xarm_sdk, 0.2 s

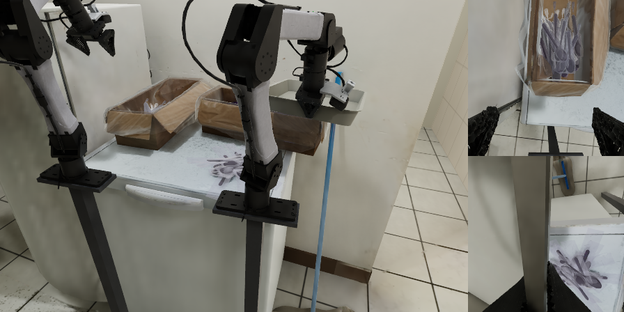R 243 -371 232, 28 -2 -96, -94 21 -28, 10. L 277 317 365, 46 -1 -89, 0 -100 1, 94. Camera -574 -360 542, 84 22 -50, 25 -97 0
right.set_servo_cartesian([243.1, -370.8, 232.3, -163.9, 2.1, -102.1])
right.set_gripper_position(87)
left.set_servo_cartesian([277.2, 316.9, 364.8, 179.5, -27.6, 0.2])
left.set_gripper_position(850)

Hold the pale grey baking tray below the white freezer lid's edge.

right.set_servo_cartesian([235.2, -405.5, 252.7, -157.5, 0.2, -98.6])
right.set_gripper_position(0)
